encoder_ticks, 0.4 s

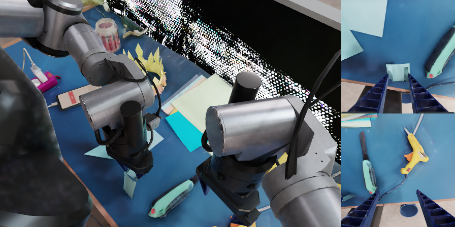R joints -49 -77 50 -125 -79 84 -27, 270 -263 148, 1 0 -100, -7 -100 0, 74. L joints -70 19 -78 -106 62 89 -26, 199 -43 72, 0 0 -100, 24 -97 0, 39. Camera 67 -325 720, 41 43 -80, 72 -69 0
1485,1170,2617,628,1153,3000,1742,74,1255,2260,1165,844,2749,3062,1749,39

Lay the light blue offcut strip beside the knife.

1485,1170,2617,628,1153,3000,1742,74,1265,2253,1142,932,2735,3005,1838,34
